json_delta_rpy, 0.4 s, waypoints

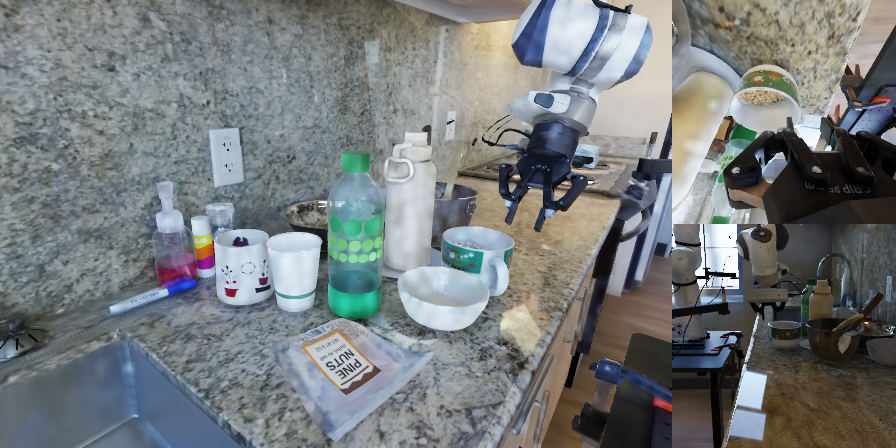R 365 -225 128, 5 50 -87, -100 4 -3, 42. Camera 207 445 330, 62 -72 -32, -76 -65 0

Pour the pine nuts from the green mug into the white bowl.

{"arm": {"position": {"x": 3.3, "y": 7.5, "z": -13.7}}}
